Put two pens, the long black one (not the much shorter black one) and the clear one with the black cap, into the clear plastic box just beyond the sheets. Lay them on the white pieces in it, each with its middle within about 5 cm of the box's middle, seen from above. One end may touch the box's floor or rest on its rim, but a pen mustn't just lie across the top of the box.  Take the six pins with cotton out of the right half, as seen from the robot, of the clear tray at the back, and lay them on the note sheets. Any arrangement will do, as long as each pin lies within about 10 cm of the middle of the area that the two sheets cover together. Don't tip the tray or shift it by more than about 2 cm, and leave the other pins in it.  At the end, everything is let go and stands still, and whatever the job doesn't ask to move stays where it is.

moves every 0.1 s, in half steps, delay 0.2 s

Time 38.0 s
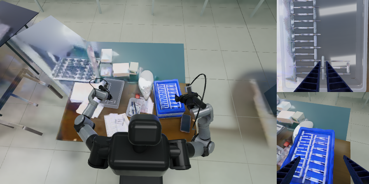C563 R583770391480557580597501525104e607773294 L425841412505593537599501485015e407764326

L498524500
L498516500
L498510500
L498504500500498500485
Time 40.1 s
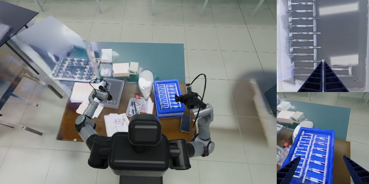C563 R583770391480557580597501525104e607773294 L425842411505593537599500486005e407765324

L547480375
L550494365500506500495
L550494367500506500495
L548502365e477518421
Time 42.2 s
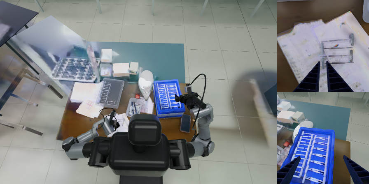C563 R583770391480557580597501525104e607773294 L446843349506593536599500483017e391770289

L486472637500496502500
L488486636496496502500
L488494636
L486498633498498500500e559504582
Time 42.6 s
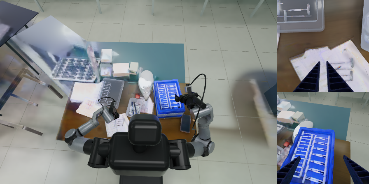C563 R583770391480557580597501525104e607773294 L445837370506594534599500483017e395769304

L489508624496498500500e568502580
L489512620496496500500
L491520582
L493524544496496502500
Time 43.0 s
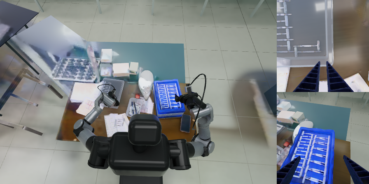C563 R583770391480557580597501525104e607773294 L443838397506595532598500483017e406769320

L495518516
L500502506
hold
hold
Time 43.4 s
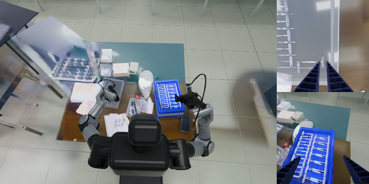C563 R583770391480557580597501525104e607773294 L442841406505595530599500484017e414768328

hold
L500514498
L498528498500502500500
L496532496
L496526496
L500518498
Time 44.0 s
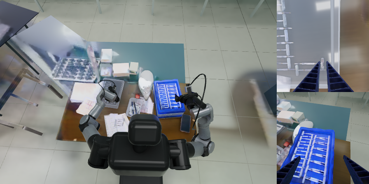C563 R583770391480557580597501525104e607773294 L442844406505595530599500483017e414769327

L500512498
L498504500500500500483
L498502498500500500483
L498502498500500500494
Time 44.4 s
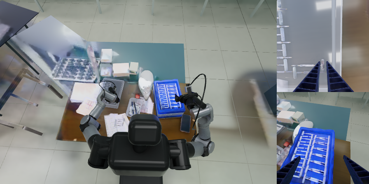C563 R583770391480557580597501525104e607773294 L442847406505595530599500483011e415770327

L498502498500500500495
L498502498500500500495
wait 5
L498480500
L500458502
L516442465
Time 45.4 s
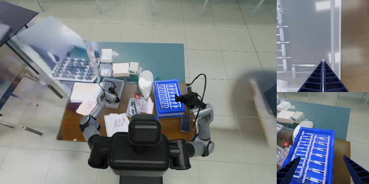C563 R583770391480557580597501525104e607773294 L442847405505595530599500483005e414770326

L532438424
L542462388
L547480375
L548492365
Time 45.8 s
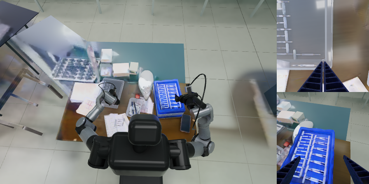C563 R583770391480557580597501525104e607773294 L445837394504595530599500485005e408769321

L548496365
L548504365
L550510363
L545528376
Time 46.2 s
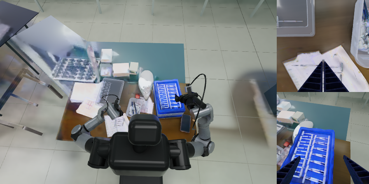C563 R583770391480557580597501525104e607773294 L454836366504595531599501485005e401774308

L542544390
L524548433
L514542473
L502522498
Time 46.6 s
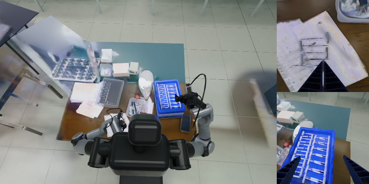C563 R583770391480557580597501525104e607773294 L461843343504595531599501484005e401780296

L502506498
L504500502
L502500502
hold
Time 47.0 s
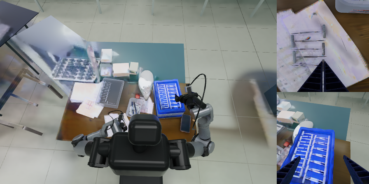C563 R583770391480557580597501525104e607773294 L462847341505595530599500483005e401781294

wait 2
L502496502500500500514
L502492502500500500510
L498472508500500498507
L495452514
L466452560
L444462597
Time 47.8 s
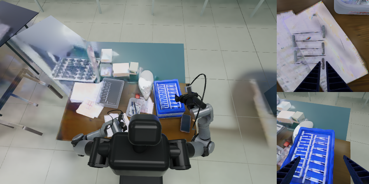C563 R583770391480557580597501525104e607773294 L462843341505595529599500483015e400779296

L425474622e469446544
L425486620e480454541
L423492620
L425496618
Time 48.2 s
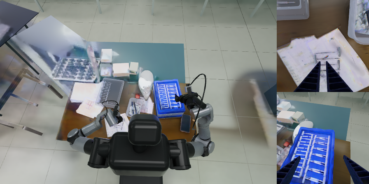C563 R583770391480557580597501525104e607773294 L451837360506595530598499482015e396771303

L425498618
L423502618
L429508612
L432512606
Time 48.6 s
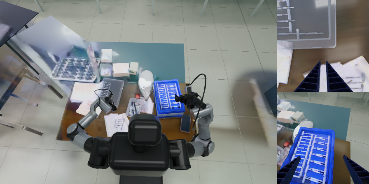C563 R583770391480557580597501525104e607773294 L436837384506595530598500482015e397766312

L454518573
L472524540
L491516516
L496504504
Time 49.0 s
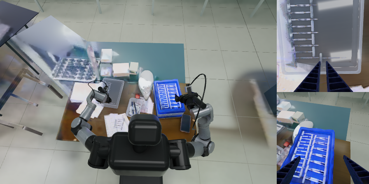C563 R583770391480557580597501525104e607773294 L424840403505595531599500483015e403764321

hold
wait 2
L502514500500502500500
L500530502500504500500
L500532498
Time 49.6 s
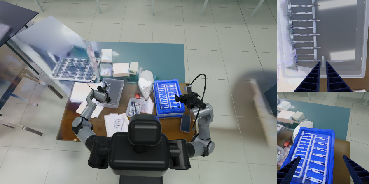C563 R583770391480557580597501525104e607773294 L424841404506595531599500483015e404765323

L498526498
L500516500
L498510498
L498504500500500500485
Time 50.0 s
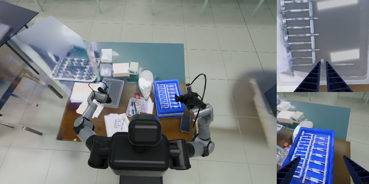C563 R583770391480557580597501525104e607773294 L424846404506595531598500482015e406766323

L500504500500500500485
L498504498500500502495
L498502498500500502495
L500504496498500500495
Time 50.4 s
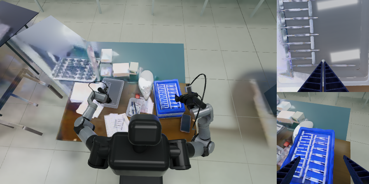C563 R583770391480557580597501525104e607773294 L424847404506595531598500482005e406766323

L500504496
L500502496
L500502496
L500502496
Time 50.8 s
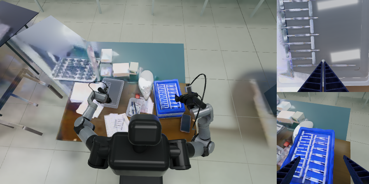C563 R583770391480557580597501525104e607773294 L423847405506595531598500481005e406766323

L500502496
L500502496
L500502496
L500502496
L500496500
L502488502
L502468504
L502448506
L514444463
